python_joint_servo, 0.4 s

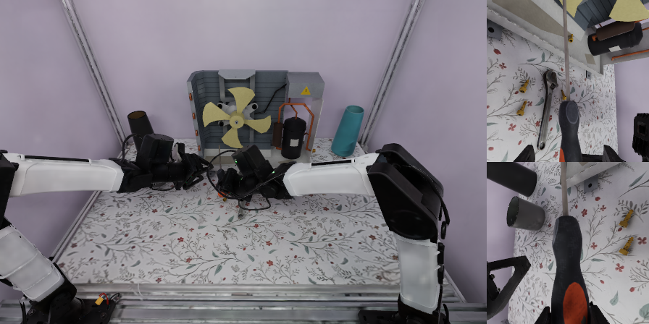R joints 54 114 79 -2 0 61, 328 50 135, 48 64 -60, 8 -72 -69, 32. L joints -34 92 54 7 10 -61, 362 111 167, 59 -62 -51, 3 -61 79, 55. Camera -176 -38 661, 77 4 -64, 4 -100 -1
right.servo_j([0.937, 1.991, 1.383, -0.043, 0.007, 1.064])
right.gripper.move(0.032)
left.servo_j([-0.595, 1.610, 0.937, 0.121, 0.183, -1.069])
left.gripper.move(0.055)

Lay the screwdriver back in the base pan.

right.servo_j([0.936, 1.965, 1.414, -0.060, 0.045, 1.105])
right.gripper.move(0.000)
left.servo_j([-0.609, 1.752, 1.040, 0.209, 0.219, -1.151])
left.gripper.move(0.056)
